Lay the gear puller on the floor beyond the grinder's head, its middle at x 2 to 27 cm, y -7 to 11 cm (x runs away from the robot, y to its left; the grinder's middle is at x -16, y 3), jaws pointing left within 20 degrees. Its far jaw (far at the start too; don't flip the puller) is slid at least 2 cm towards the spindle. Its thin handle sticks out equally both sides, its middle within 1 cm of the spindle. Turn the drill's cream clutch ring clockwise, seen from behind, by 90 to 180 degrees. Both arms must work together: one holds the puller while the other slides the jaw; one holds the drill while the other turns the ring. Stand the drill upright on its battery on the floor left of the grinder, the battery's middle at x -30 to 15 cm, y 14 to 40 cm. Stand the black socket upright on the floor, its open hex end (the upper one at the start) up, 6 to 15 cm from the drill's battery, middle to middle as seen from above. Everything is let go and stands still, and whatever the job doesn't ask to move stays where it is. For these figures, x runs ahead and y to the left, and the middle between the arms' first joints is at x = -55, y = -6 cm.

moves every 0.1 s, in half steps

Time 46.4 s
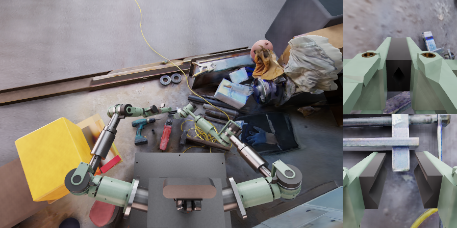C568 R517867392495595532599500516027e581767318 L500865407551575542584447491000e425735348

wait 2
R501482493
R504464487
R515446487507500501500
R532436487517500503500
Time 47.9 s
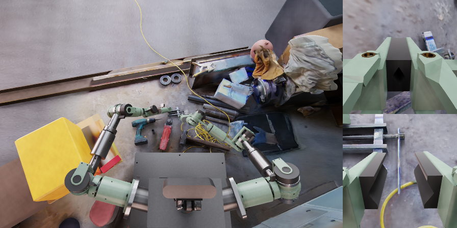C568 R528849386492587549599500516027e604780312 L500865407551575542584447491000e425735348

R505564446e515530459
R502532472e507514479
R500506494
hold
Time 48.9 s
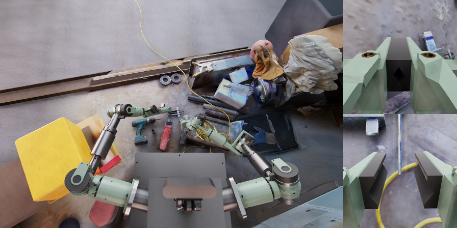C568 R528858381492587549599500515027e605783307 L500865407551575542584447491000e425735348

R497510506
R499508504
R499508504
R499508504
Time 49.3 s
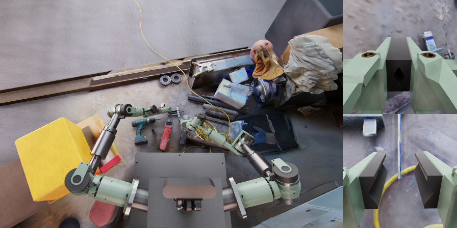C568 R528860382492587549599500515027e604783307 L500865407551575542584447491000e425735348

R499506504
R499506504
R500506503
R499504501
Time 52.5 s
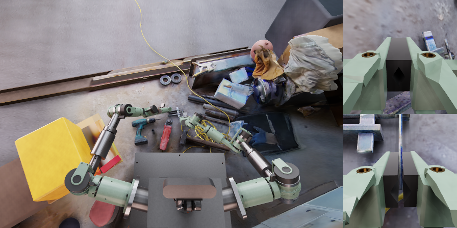C568 R527865389492587549599499517003e601780311 L500865407551575542584447491000e425735348

R497500511
R497500509
R499502510
R499502510
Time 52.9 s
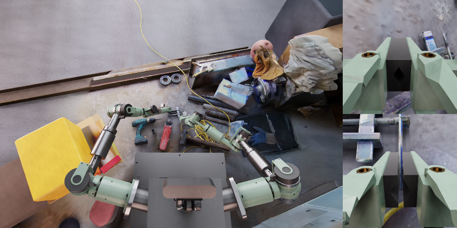C568 R527865392492587549599499517003e600779312 L500865407551575542584447491000e425735348

R497500509
R499500507
R499500504
R499500504
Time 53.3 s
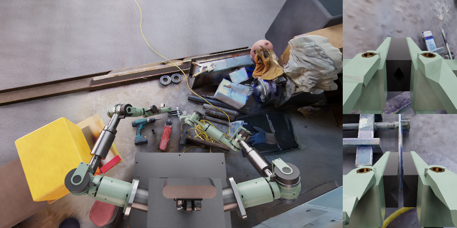C568 R527865393492587549599499517003e599779313 L500865407551575542584447491000e425735348

R500500506
R499500504
R499502504
R499502504e500492511
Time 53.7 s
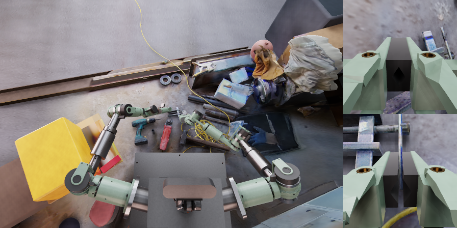C568 R526865394492587549599499517003e599778313 L500865407551575542584447491000e425735348

R500500506e500492511
R500498506
R499500504
R499502504
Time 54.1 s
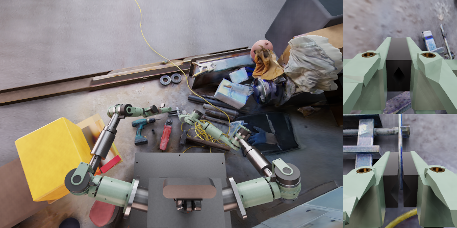C568 R526865395492587549599499517003e598777315 L500865407551575542584447491000e425735348

R499500504
R499500504
R499500504
hold
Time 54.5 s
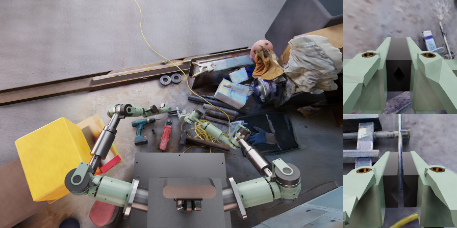C568 R526865396492587549599499517003e598777315 L500865407551575542584447491000e425735348

hold
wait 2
R500500500500500500514
R500500500500500500511
R500500500500500500510
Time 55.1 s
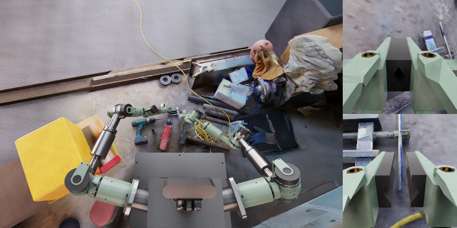C568 R526865396492587549599499517011e598777315 L500865407551575542584447491000e425735348

hold
hold
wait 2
R501482493
R503462486
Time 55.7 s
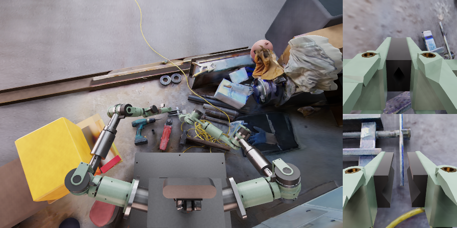C568 R526863395492587549599500517013e599777316 L500865407551575542584447491000e425735348

R503438494
R503418506
R506410514
R502404521
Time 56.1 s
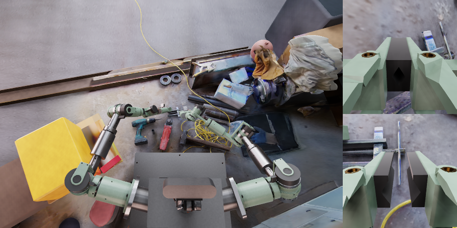C568 R527846396492587549599499516013e602774320 L500865407551575542584447491000e425735348

R500444514
R501488504
hold
hold
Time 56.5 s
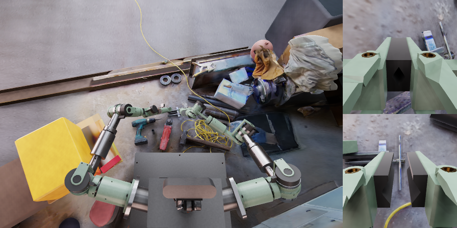C568 R526840398492586550599500517013e602772322 L500865407551575542584447491000e425735348

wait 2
R501498501497500500500e497496503
R506494500486500503500e497488511
R508486500473500508500e499478521
R503472494465498513500e496468530
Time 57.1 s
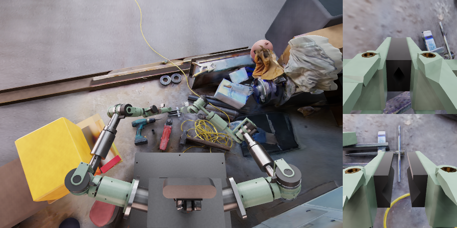C568 R527840397490591540598504517013e602770324 L500865407551575542584447491000e425735348

R487448487458494523500e496462535
R467418482455488535500e498454540
R447384480456482546500e499448541
R437352481463476556500e499446541
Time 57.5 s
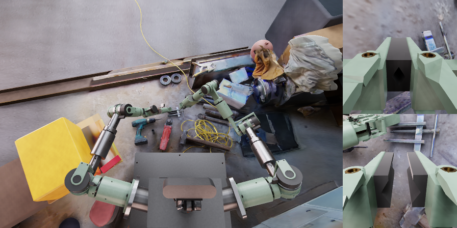C568 R519819392460591502589539522013e602759333 L500865407551575542584447491000e425735348

R437328484471476561500e502448535
R446314490480476561500e502452532
R463328495488478555500e502456527
R476358499494484547500e503468520
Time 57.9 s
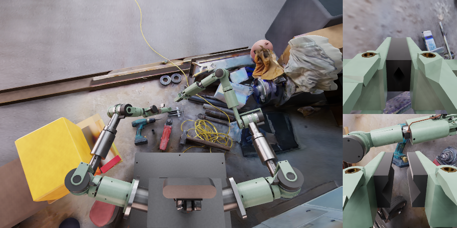C568 R509786390429568482563573528013e602750339 L500865407551575542584447491000e425735348

R487412499498492528500e503482511
R496468499499498510500e501494504
R500496500
hold
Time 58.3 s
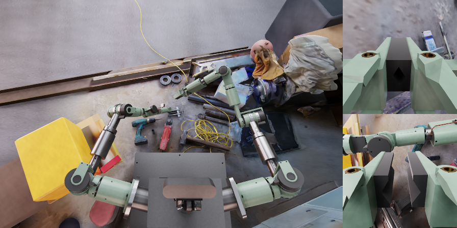C568 R508775390422559478552580529013e602748341 L500865407551575542584447491000e425734348

hold
hold
L496472513500500500540
L492442528500500500540
L473428516492502506540
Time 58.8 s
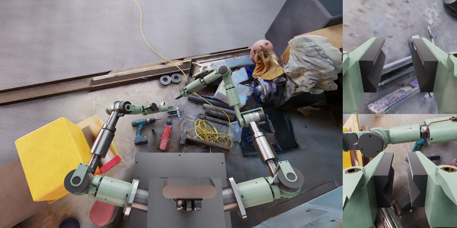C568 R508775390422559478552580529013e602748341 L501860408552575541584447490026e424730350

L453424494482504513540
L446428481476506519526
L444438468473506519515
L447444457473506519500
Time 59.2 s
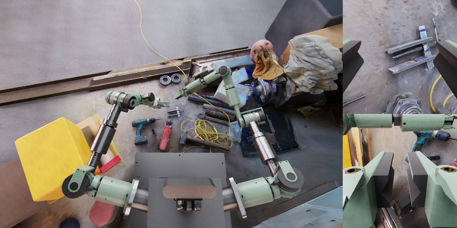C568 R508775390422559478552580529013e602748341 L487845403542588523590457497065e433702352

L444446457472506520500
L441450457472508520500
L443448459473508519500
L443450456472506520500
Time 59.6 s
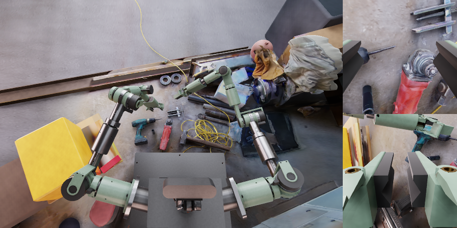C568 R508775390422559478552580529013e602748341 L475835392529596500596471501065e440690350

L443450453471506519500
L441450452471506519500
L440452453471506519500
L440452453471506519500
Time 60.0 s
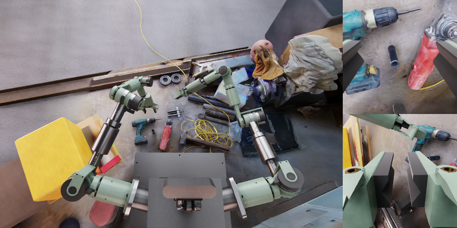C568 R508775390422559478552580529013e602748341 L462824382515596477599485501065e442686349

L441452452471506519500
L441450452471508519500
L440452453472506520500e485514507
L466474472483502512500e486510506
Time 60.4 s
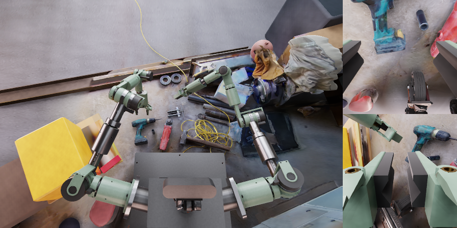C568 R508775390422559478552580529013e602748341 L450814374500592460600499498065e441687349

L490494496
hold
hold
hold
L487554490e497534506
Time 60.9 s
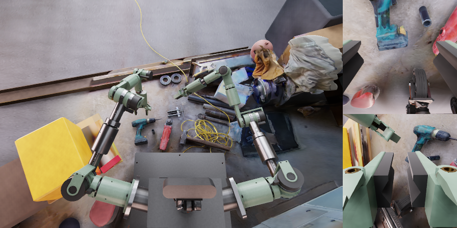C568 R508775390422559478552580529013e602748341 L449815373500591458600500498065e440690349

L458666460e485604510
L432740421e473654508
L439694419e476628499
L472586457e489558497
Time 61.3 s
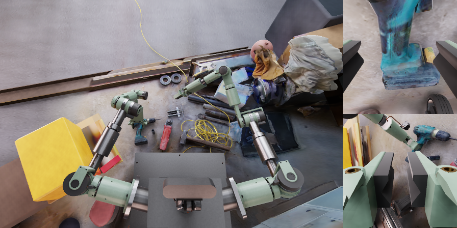C568 R508775390422559478552580529013e602748341 L438853358500590456600500499065e436713350

L496516493
hold
hold
hold
L500510497501502501500
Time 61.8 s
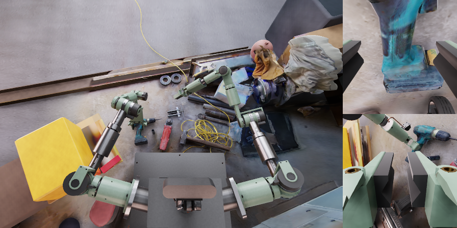C568 R508775390422559478552580529013e602748341 L438854358500590457600500498065e436715350

L500520497
L500524497
L500522497500502500500
L498518493
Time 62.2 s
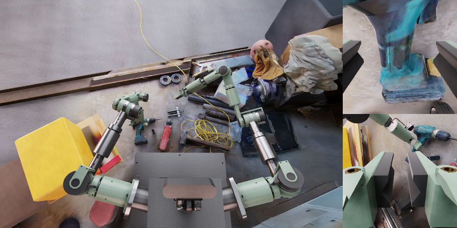C568 R508775390422559478552580529013e602748341 L438858359499591458600500497065e436718350

L500516492
L498514493
L500512494
L500512494
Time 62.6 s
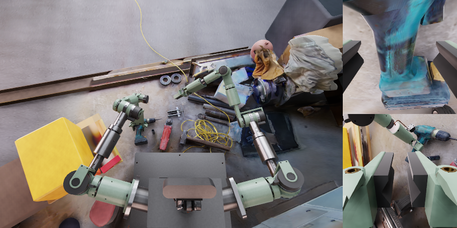C568 R508775390422559478552580529013e602748341 L438861357499591458600500497065e436720349

L500512494e486508503
L500508497e486506503
L499506499
L499508496
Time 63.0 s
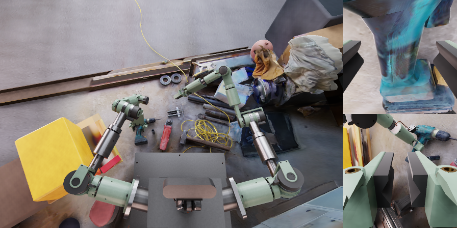C568 R508775390422559478552580529013e602748341 L438862357498591458600500496065e435721349

L499508496
L500506497
L500506497
L500506497
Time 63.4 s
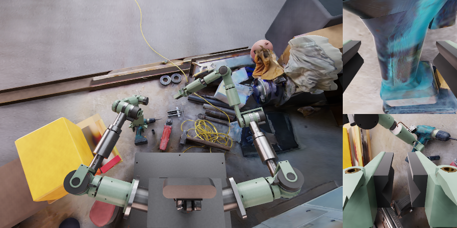C568 R508775390422559478552580529013e602748341 L437864356498591458600500496065e434722349

L500504497
L500504497
L501504499e487504502
L500504497e486504503
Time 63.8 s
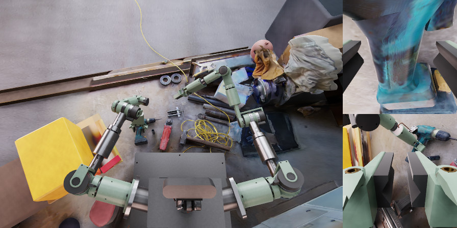C568 R508775390422559478552580529013e602748341 L438865356498591458600500496065e434723349

L501504499
L500504500
L500506497
L499506496
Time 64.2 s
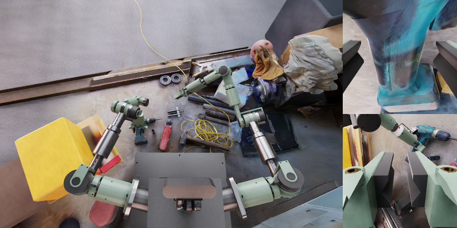C568 R508775390422559478552580529013e602748341 L438866355498591458600500496065e433723349

L500504497
L501504499
hold
hold
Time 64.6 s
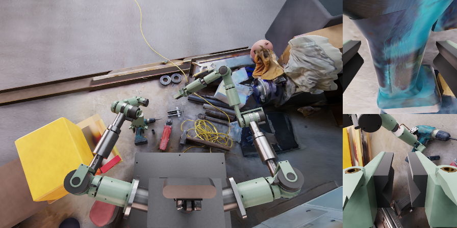C568 R508775390422559478552580529013e602748341 L438866355498591458600500496065e433724349

hold
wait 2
R500500500500500500540 L500500500500500500460
R500500500500500500540 L500500500500500500460
R500500500500500500540 L500500500500500500460
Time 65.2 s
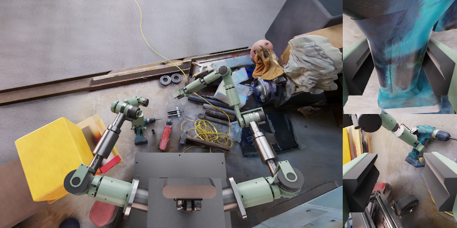C568 R508775390422559478552580529042e602748341 L437866355498591458600500496042e433724349

R500498500500500500530 L500500500500500500460
R500500500500500500518 L500500500500500500460
R500500500500500500509 L500500500500500500460
hold
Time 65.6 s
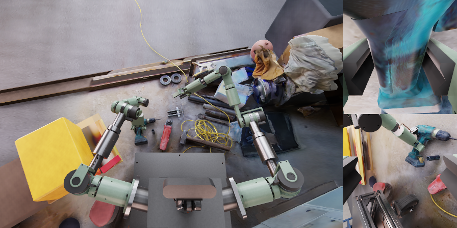C568 R508775390422559478552580529071e602748341 L437866355498591458600500496042e433724349

hold
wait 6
L500480500
L500460500
L500440503
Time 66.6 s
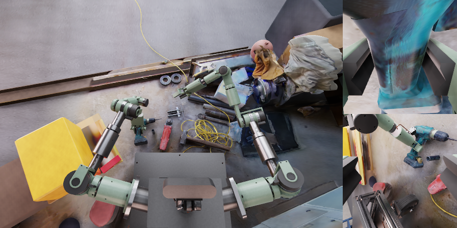C568 R508775390422559478552580529071e602748341 L437864354498591458600501497042e433720350

L500422503
L513414513508504497490
L523412522514506494490
L533428529520508491490
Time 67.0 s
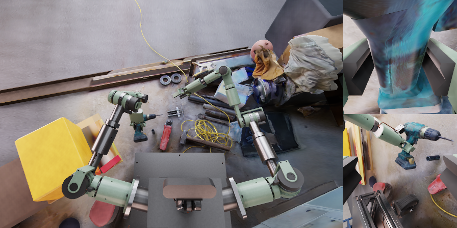C568 R508775390422559478552580529071e602748341 L439847357499593463600499495042e436700351

L542446537525510488490
L545456540527510487490e500424492
L542458537527510487490e496432490
L545458537525510485490
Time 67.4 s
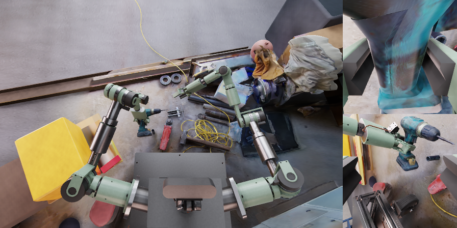C568 R508775390422559478552580529071e602748341 L450836365507598484598490486042e437681349

L545460537527508487490
L542462537527510487490
L540464536525510488490
L536468532525508488490
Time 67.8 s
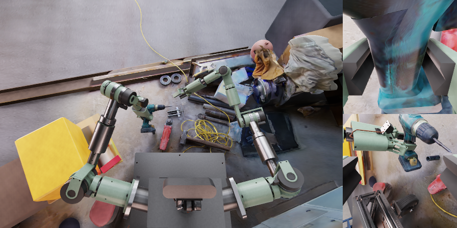C568 R508775390422559478552580529071e602748341 L458829372516599501596485476042e437671347

L532472528527510487490
L527478524527510487490
L523480522527510487490
L522482518522508488490
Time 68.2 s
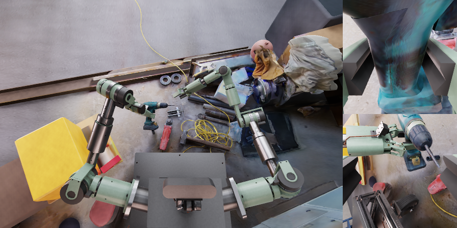C568 R508775390422559478552580529071e602748341 L463825376526595518592482466042e435668346

L519486515521506490490
L514488514518506493490
L516486515520508491490
L522482521524508487490
